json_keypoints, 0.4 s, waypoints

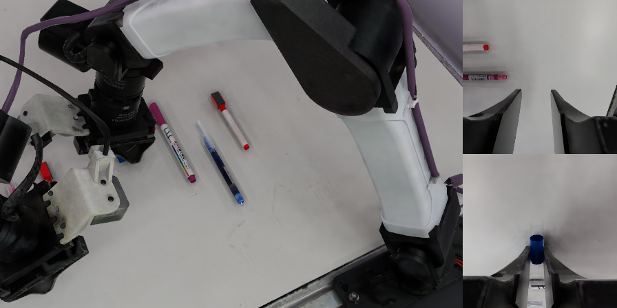R 320 -48 17, 0 32 -95, 100 -2 0, 15. L 182 103 74, 0 -34 -94, -100 1 0, 35. Camera -116 13 703, 46 -23 -86, -45 -89 0
{"right": {"points": [319.6, -87.4, 130.3, 302.9, -48.2, 16.8, 337.5, -48.8, 16.7]}, "left": {"points": [181.8, 143.7, 186.7, 154.4, 103.3, 73.6, 209.5, 103.0, 73.8]}}

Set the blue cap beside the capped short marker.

{"right": {"points": [316.7, -83.2, 130.6, 305.8, -42.6, 17.8, 325.8, -42.5, 17.7]}, "left": {"points": [181.8, 144.9, 186.3, 154.5, 103.9, 73.4, 210.3, 104.0, 73.7]}}
